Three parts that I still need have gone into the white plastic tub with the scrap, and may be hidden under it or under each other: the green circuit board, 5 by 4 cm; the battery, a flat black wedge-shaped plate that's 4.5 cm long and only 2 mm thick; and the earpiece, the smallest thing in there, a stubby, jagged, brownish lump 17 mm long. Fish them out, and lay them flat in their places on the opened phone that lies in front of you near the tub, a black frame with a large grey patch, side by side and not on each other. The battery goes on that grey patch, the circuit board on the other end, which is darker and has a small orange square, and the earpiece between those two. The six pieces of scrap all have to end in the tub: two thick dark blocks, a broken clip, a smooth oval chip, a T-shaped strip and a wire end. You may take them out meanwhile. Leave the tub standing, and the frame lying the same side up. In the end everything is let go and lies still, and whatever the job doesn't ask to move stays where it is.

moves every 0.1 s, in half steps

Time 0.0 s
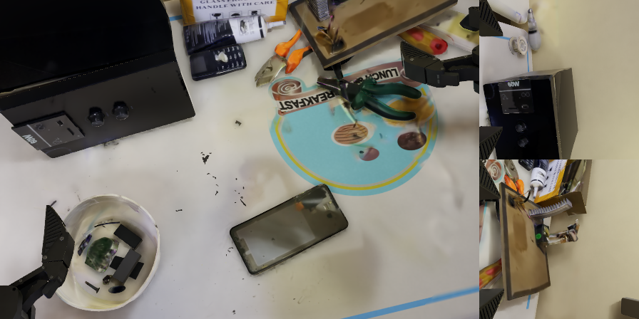C571 R560662353461560570587500549108e586652234 L424662289488526596599500512108e444636143

L507502497491512506500
L513502495481524512500
L511496494480530518500e410476500
L511496494480530518500e407476505
L512498492480530518500
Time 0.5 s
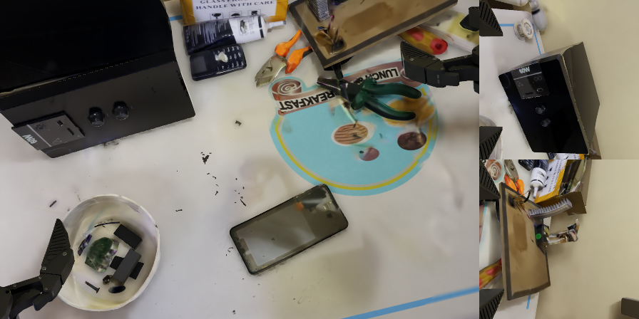C571 R560662353461560570587500549108e586652234 L428664288506542590599512488108e428632144

L513494495482530519500
L513494497484530519500
L513494497484530519500
L511498496484530519500
L511496496486530520500
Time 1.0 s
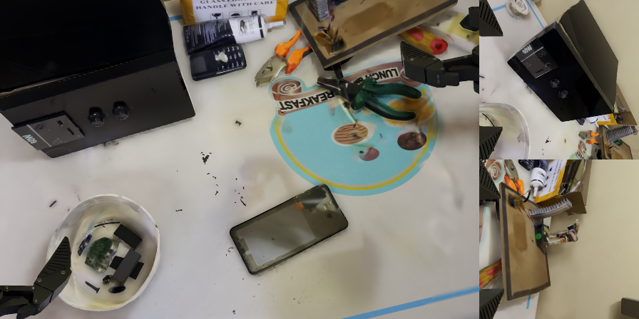C571 R560662353461560570587500549108e586652234 L432665286521559578588523459108e408626152

L513496497486530520500
L515496497486532520500
L513496497487532522500
L511500496487530522500
L511500494487530522500
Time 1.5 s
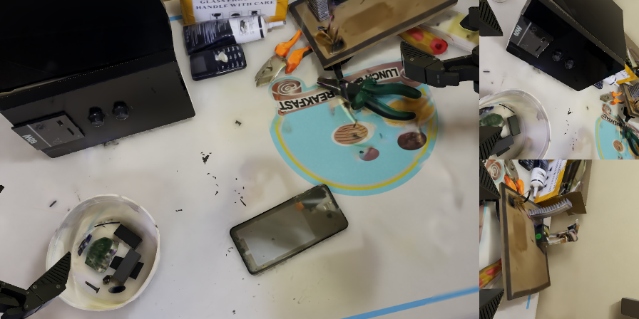C571 R560662353461560570587500549108e586652234 L436665284529573562568530433108e390614166

L514502493487530524500e439432569
L515502495487530524500e441422578
L513502495488530526500
L511502494488528526500
L511502494488528526500
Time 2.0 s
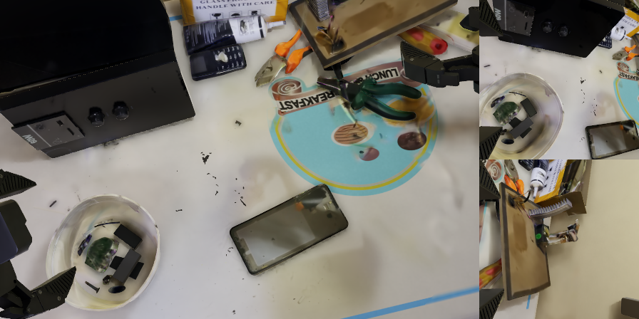C571 R560662353461560570587500549108e586652234 L441665281527585544540532414108e377590188

L505500495490526531500
L503502495491526533500
L518504493490528529500
L518504493490526529500
L515502495490524531500
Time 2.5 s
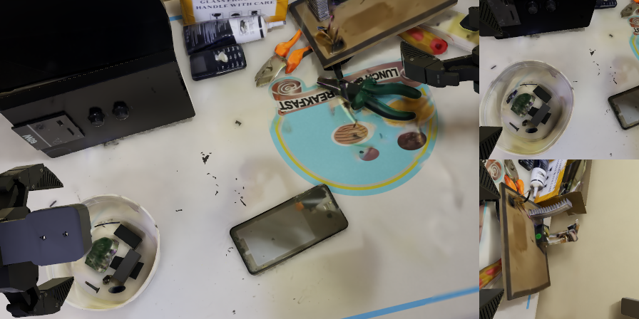C571 R560662353461560570587500549108e586652234 L443666279510594531510530405108e383558216

L515500495490524531500
L517500497492524531477
L517500495490524531477
L519500496489524532480
L517500497489520532490
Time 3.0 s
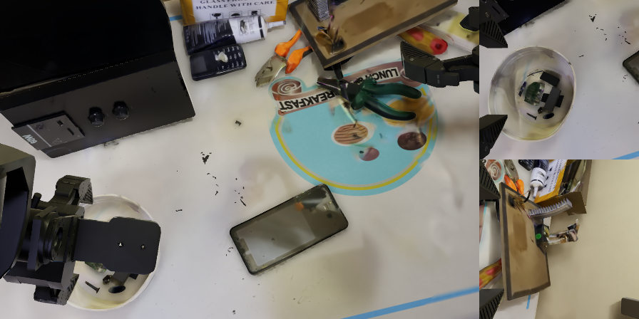C571 R560662353461560570587500549108e586652234 L446666277487597521483519403085e402546240

L515500499494512517500
L512500500495512515500
L509502496491514525500
L513502497492512521500
L515502497492512521500
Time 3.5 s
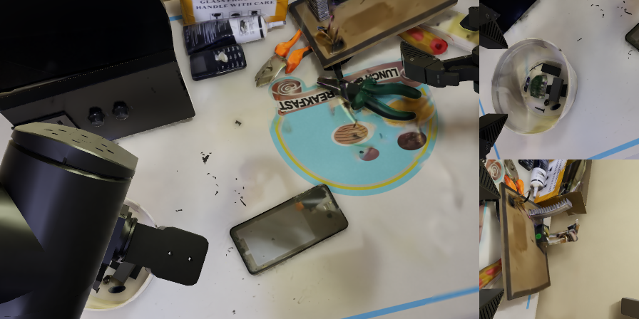C571 R560662353461560570587500549108e586652234 L448667277471594517470508405084e418543252

L513500497489514524500
L513500499492512519500e548516534
L505500503498504508500e511520517
L507504497
hold
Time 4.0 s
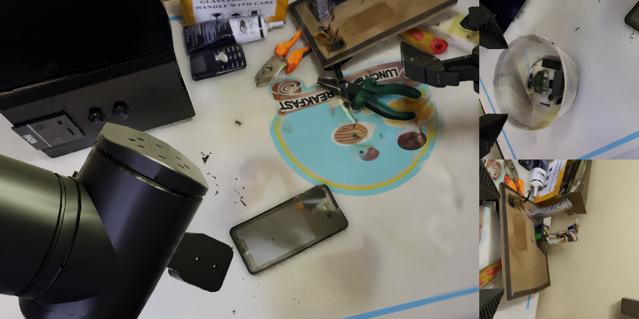C571 R560662353461560570587500549108e586652234 L450667276462591515464500407084e427545257

hold
hold
L502530498500490500473
L504560499500480500473
L507546495498486500478
L503544496498488500491
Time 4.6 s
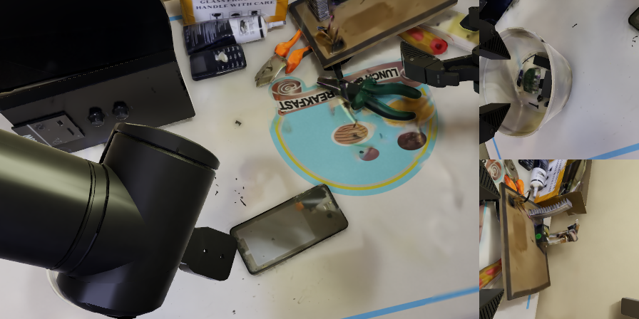C571 R560662353461560570587500549108e586652234 L450675276461591511474500403058e428555263

L498556502500486500500
L496544497498490500500
L490536498
L485538503
L482540500
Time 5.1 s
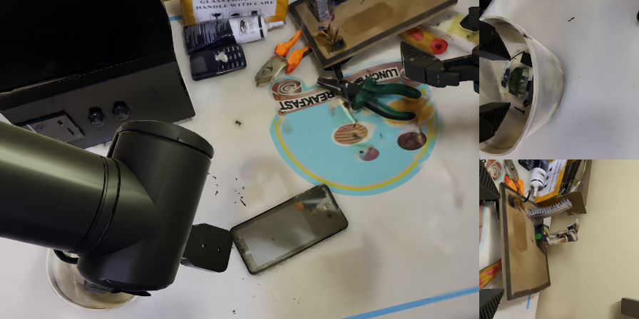C571 R560662353461560570587500549108e586652234 L448686277460591508479500402057e428564266

L488522500
L490518498
L491520502e489522502
L490520500e489524502
L493516496
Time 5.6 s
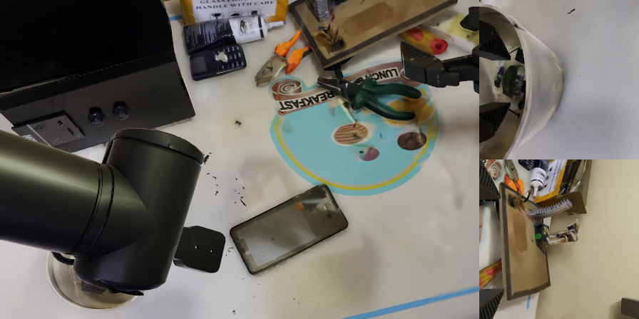C571 R560662353461560570587500549108e586652234 L446690277460591508479500402057e426568267

L492514498
L491516502
L493516503
L494512501
L496506499
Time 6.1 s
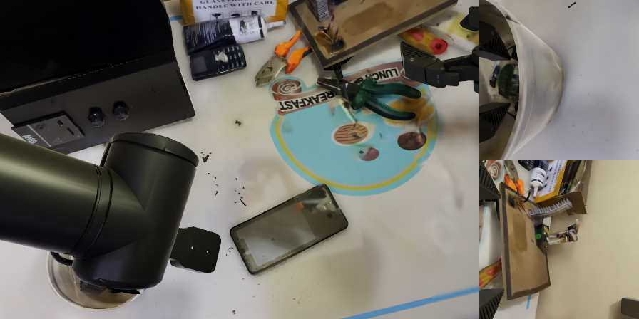C571 R560662353461560570587500549108e586652234 L445693277460591508480500402057e426571267

hold
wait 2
L494508499
L492516500
L496512499
L502504500
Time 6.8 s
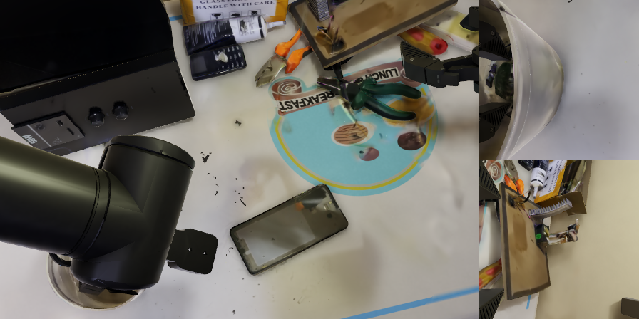C571 R560662353461560570587500549108e586652234 L444696277460591508480500402057e425572267

L502500500500500500484
L502500500500500500484
L500500498500500500488
L501502496500500500492
L501502496500500500492
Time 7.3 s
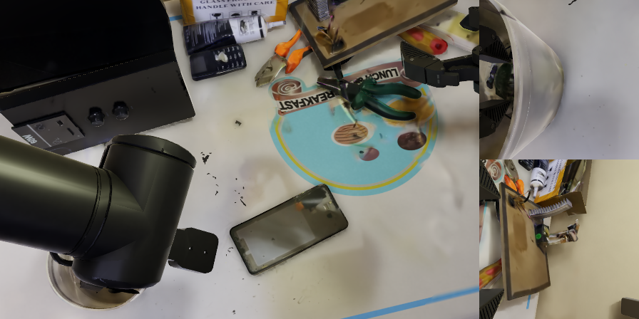C571 R560662353461560570587500549108e586652234 L444695278460591509480500402050e426571267

L501502496500500500492
L509484496
L515466495
L522426501
L527396499
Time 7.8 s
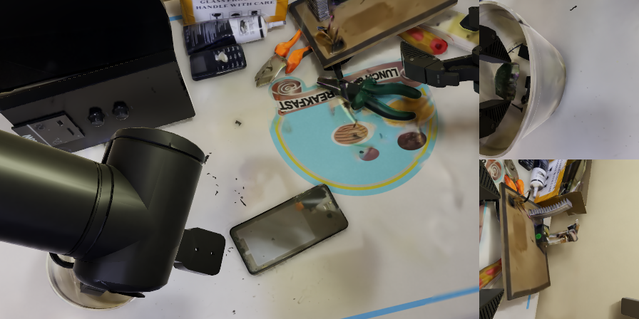C571 R560662353461560570587500549108e586652234 L447685275460591507480499402050e426566266

L527384506
L527384506
L517430506
L507476507
hold
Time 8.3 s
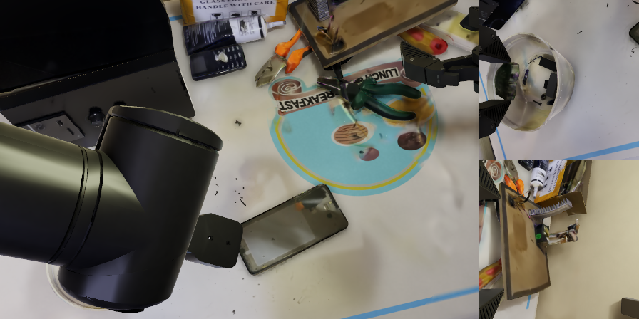C571 R560662353461560570587500549108e586652234 L451668276460591508480500402050e428552261

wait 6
L523500507500518500490
L546500514500534500490
L553500511498538502490
L551500511500538502490
L551500512500538502490e529496506
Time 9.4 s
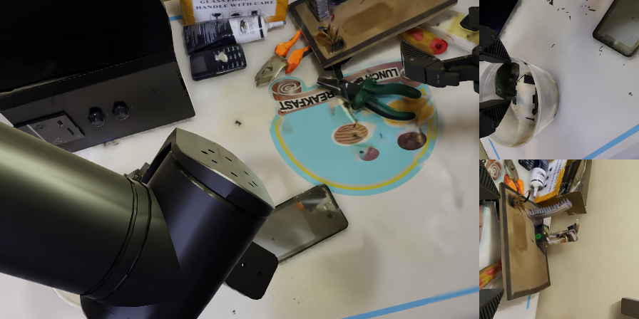C571 R560662353461560570587500549108e586652234 L463668280464591520452501412050e436548262

L551502511500538502490e521504506
L556504505498538500490
L554504505498540500490
L549500512500538502490e507508506
L549502510498538502490e496522511
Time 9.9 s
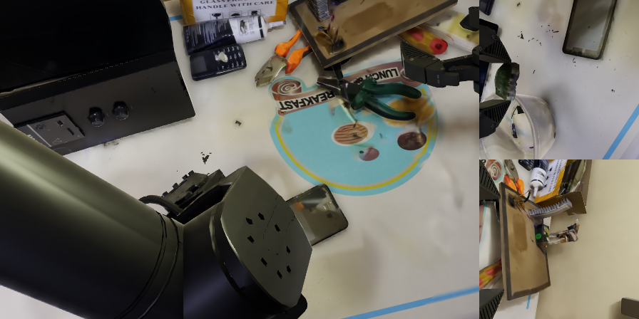C571 R560662353461560570587500549108e586652234 L478667284474591532424501436050e441548263

L554506505496538499490
L550504506498536500490
L551504511500538502490e496524511
L551506511500538502490e493528513
L549508508498536500490
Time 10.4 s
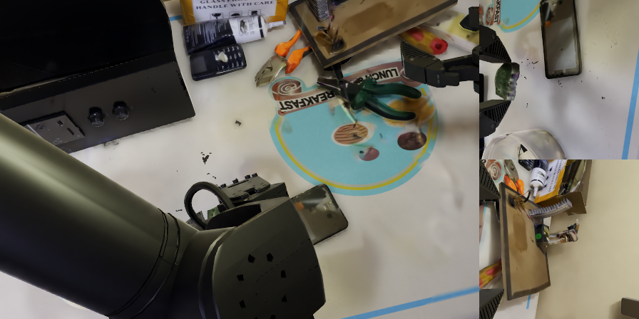C571 R560662353461560570587500549108e586652234 L493668286487591539406500467050e440553265

L551504512498536500490
L552502515500536502490e496524509
L552502513500536502490e493532513
L555504511498538500490
L554502513500538500490
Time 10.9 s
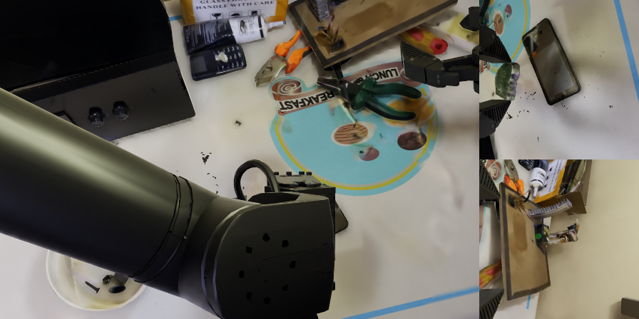C571 R560662353461560570587500549108e586652234 L507668290500591541400500502050e440557267

L556500516500536500490e498536512
L557502512498536500490e495544513
L552504513498536498490
L549506512500536498490
L543508511500538500490e498546512
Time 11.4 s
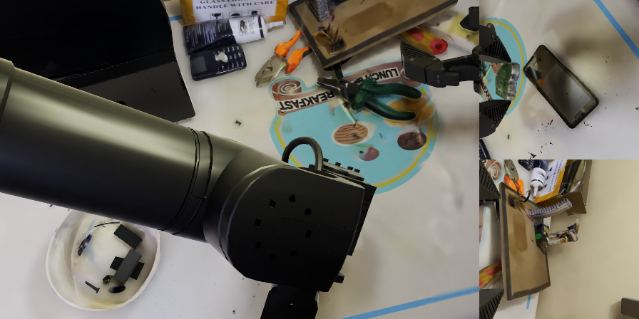C571 R560662353461560570587500549108e586652234 L520669293515591538407499537050e441565269

L540510506498538500490e498552512
L537520510498536500490
L539532510500536500490
L526546503500536500490e503572507
L515554495496536497490
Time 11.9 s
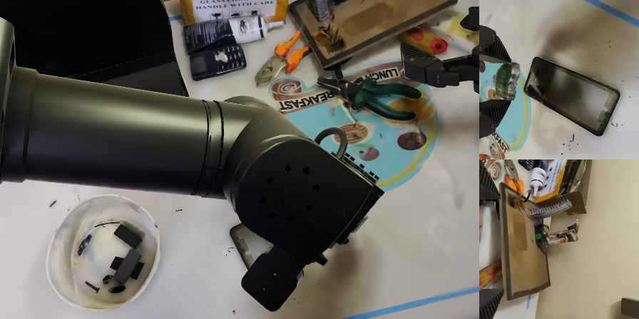C571 R560662353461560570587500549108e586652234 L529676294528591531426500567050e441580272

L503556496498526500490
L494554501500516502490e500550500
L497550493498512502490e498550498
L501530496
L502522498
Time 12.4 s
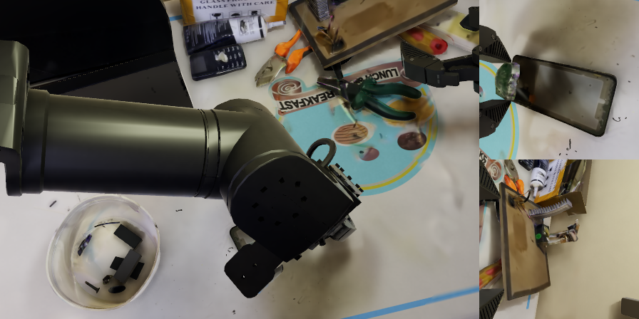C571 R560662353461560570587500549108e586652234 L528686295531591527435500576050e441589271

L500524500
L498526498e495544495
L498522498e493548493
L503518496
L502516498
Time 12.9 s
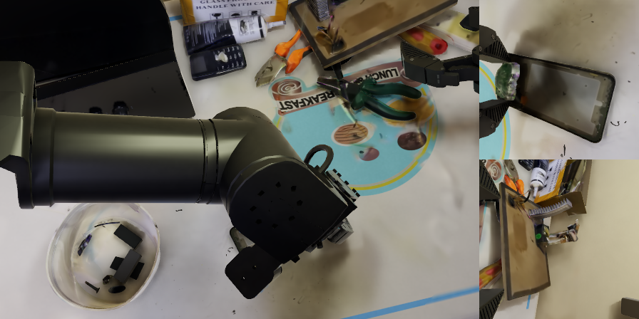C571 R560662353461560570587500549108e586652234 L528691295531591527435500576050e440596270

L500516498
L498516498e497532493
L500510498e497528493
L502504498
hold
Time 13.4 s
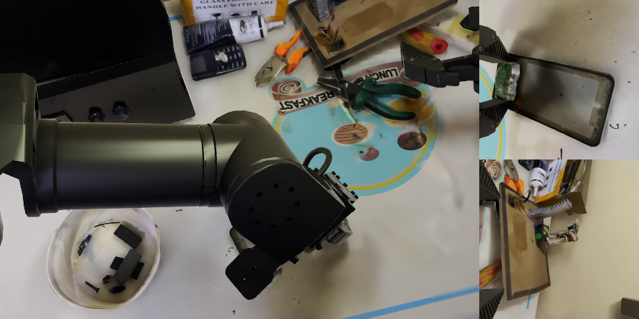C571 R560662353461560570587500549108e586652234 L528693294531591527435500576050e440600270

hold
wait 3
L500500500500500500514
L500500500500500500508
L500500500500500500505
hold
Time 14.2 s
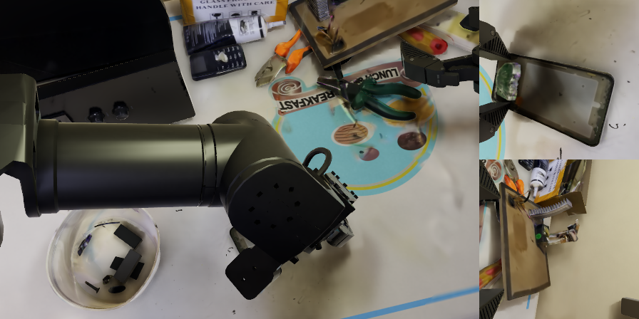C571 R560662353461560570587500549108e586652234 L528693294531591527435500576057e439599270

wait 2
L498466500
L498434498
L466424495495496503500
L430434483490490508500
L421454486490488508527
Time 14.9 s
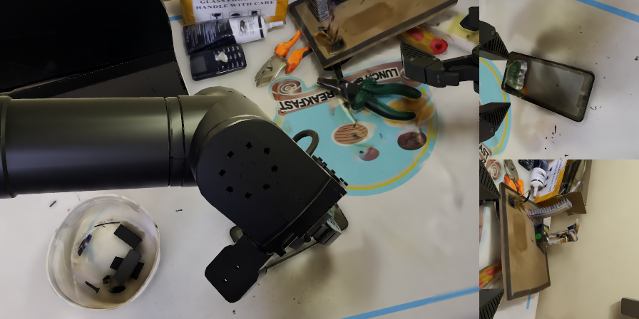C571 R560662353461560570587500549108e586652234 L519680291526594523431502572060e433592269

L434468484491492506527
L434476482491492506521
L434476484493490507509e454486484
L434476484493490507500
L437476481491490506500
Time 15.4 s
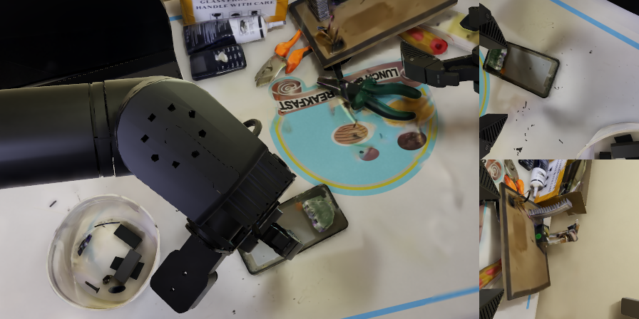C571 R560662353461560570587500549108e586652234 L502673286518597516425503566085e421587266

L432480482491490506500
L430486482491492506500
L428488481490492508500
L428490481492492509500
L428494481493492507500
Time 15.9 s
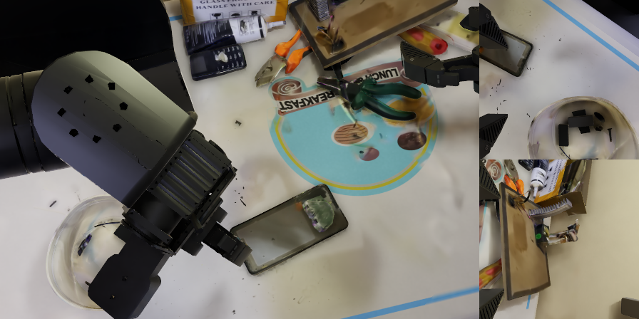C571 R560662353461560570587500549108e586652234 L484670281511599509420504559085e410582260

L429496477493492505500
L429498479493492507500e459478469
L429500477491492506500e465476470
L435500480493494505500
L458500487495496503500
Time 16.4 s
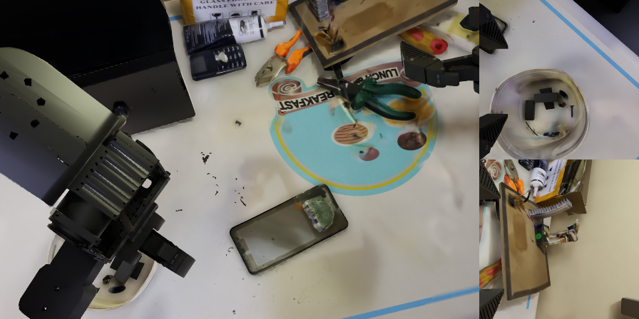C571 R560662353461560570587500549108e586652234 L468669277507600503416504554085e400579253

L468500489495496503500
L466500489495496503500
L465500491495496503500
L473500490497496504500
L477500493
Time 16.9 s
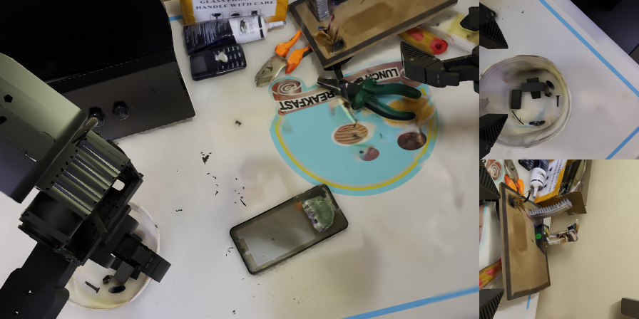C571 R560662353461560570587500549108e586652234 L460669274504600500414503552085e397578250

L481500492498498502500
L483500494
L485500495498496500500
L485500495
L485500495498498502500
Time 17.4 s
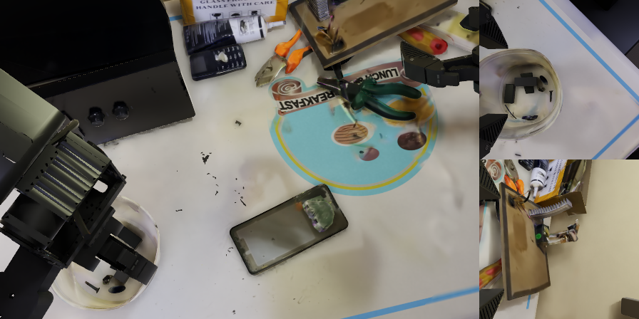C571 R560662353461560570587500549108e586652234 L456669273503600499414503550085e395578247

L491500496
hold
hold
hold
L500524498498500498460
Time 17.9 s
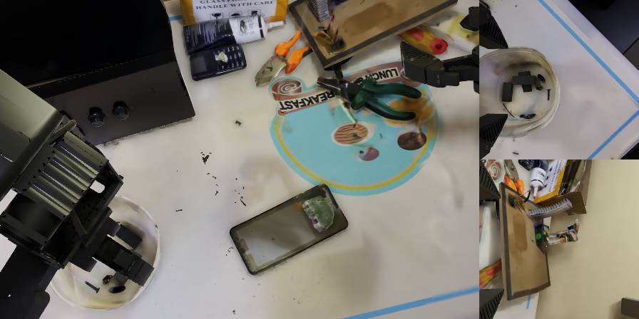C571 R560662353461560570587500549108e586652234 L456670273503600499414503550081e395579247

L500548498496500497460
L501560494496500497460
L503562495498500498466
L505538495498498498479
L505532495498498498488
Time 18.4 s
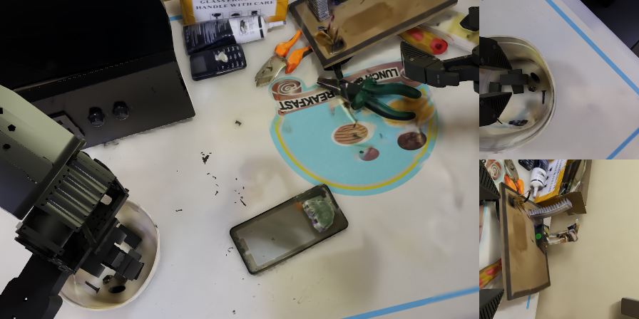C571 R560662353461560570587500549108e586652234 L455682273505600498413505550029e395586248

L504536499
L505536497
L505530497
L503524496
L503514496
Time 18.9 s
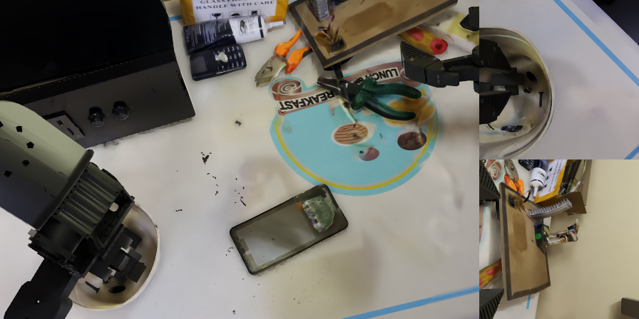C571 R560662353461560570587500549108e586652234 L456689273505600498413506549026e396590248

L502512498
L504514499
L503516496
L503516496
L502516498e507500507
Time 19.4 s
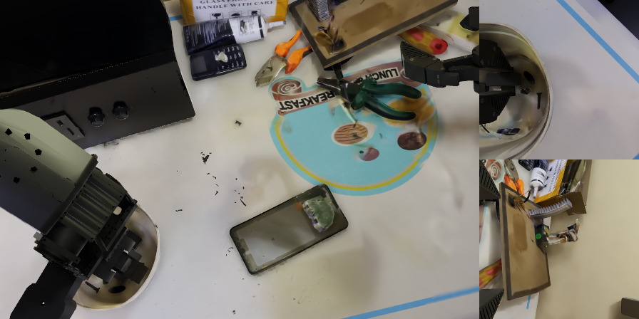C571 R560662353461560570587500549108e586652234 L456693272505600497413506549026e396592248

L502510498e505498507
hold
hold
hold
L500502500500500500483
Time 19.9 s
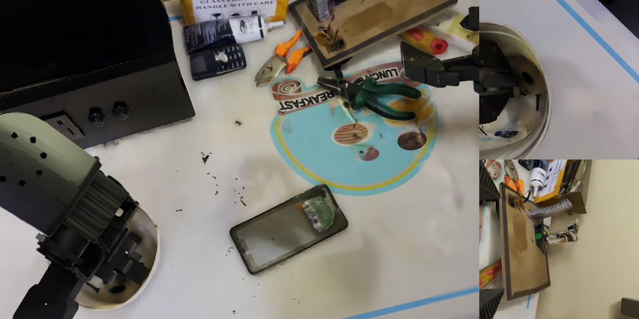C571 R560662353461560570587500549108e586652234 L456694272505600497413506549024e397592249

L500502500500500500483
L502500500500500500488
L502500500500500500492
L502500500500500500492
L500500500500500500492
L498490500
L498478502
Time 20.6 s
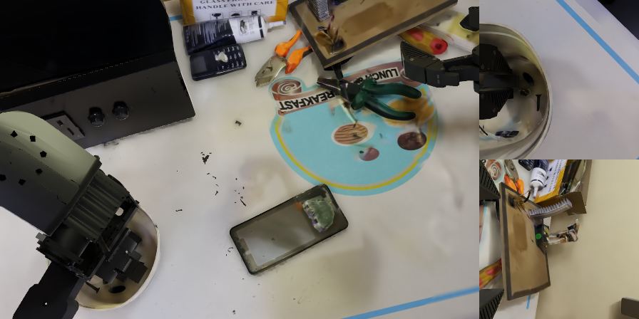C571 R560662353461560570587500549108e586652234 L456693272505600497413506549018e397591249

L482480510501494504490
L468490518503486507490
L475496513503488505490
L480500510503490505490
L480500510503490505490
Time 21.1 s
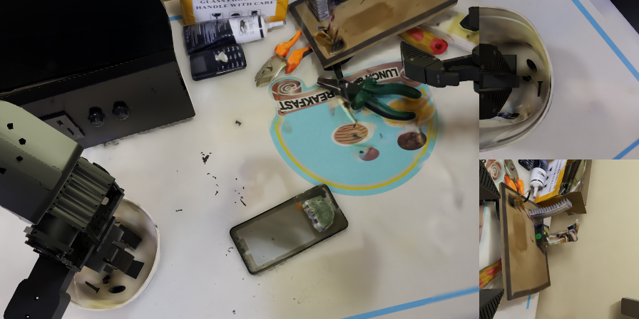C571 R560662353461560570587500549108e586652234 L451691275501600500409501541018e395589247

L480500510501492504490
L482500509502492502490
L489500506
L493506503
L498512502
